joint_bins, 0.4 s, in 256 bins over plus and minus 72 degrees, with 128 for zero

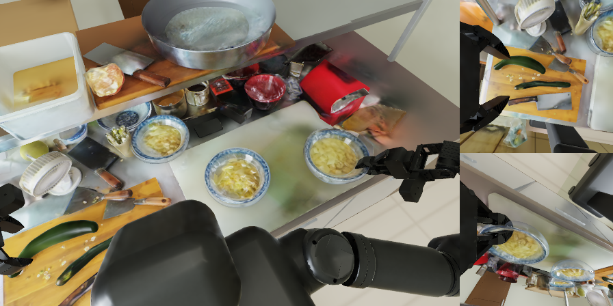R joints 69 -56 -83 -64 31 -89 32, 168 -621 97, 56 29 -78, 66 41 63, 8. L joints -8 106 12 -136 35 56 -77, 329 331 190, 3 -13 -99, -99 -17 -1, 89. Camera -20 -46 819, 50 -24 -83, -44 -90 0

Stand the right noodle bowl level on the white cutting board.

134 128 129 125 157 132 94 0 128 128 128 128 128 128 128 239
